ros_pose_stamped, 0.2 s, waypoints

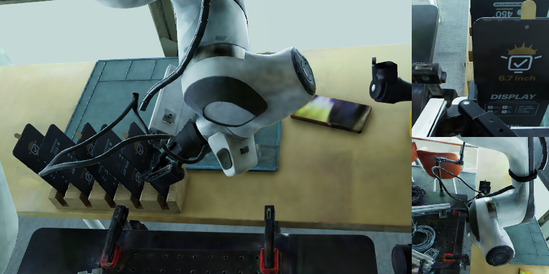R 434 103 100, -2 81 -59, 100 3 0, 72. Camera -4 -198 714, 61 25 -75, 17 -97 -19
pose: {position: {x: 0.4345, y: 0.1034, z: 0.1001}, orientation: {x: -0.621, y: -0.639, z: -0.317, w: 0.326}}
gripper: {position: 0.0723}

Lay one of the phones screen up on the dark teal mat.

pose: {position: {x: 0.4344, y: 0.1069, z: 0.1157}, orientation: {x: -0.622, y: -0.639, z: -0.316, w: 0.325}}
gripper: {position: 0.0316}
